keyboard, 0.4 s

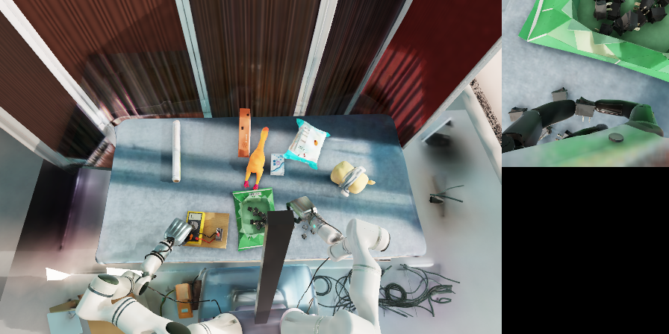R 165 1247 395, -35 92 -14, -40 -2 91, 19, tips 5 97 110, -8 117 141, -16 79 91, -33 80 78, -49 78 65. L -276 1264 310, 28 96 -1, 34 -9 94, 0, tips -13 100 107, 5 104 142, 11 79 90, 26 80 78, 42 87 67. Camera 1303, -1 89 45, 100 1 0

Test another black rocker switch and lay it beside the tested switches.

R> d17 f36 w4 q1 l3 x19
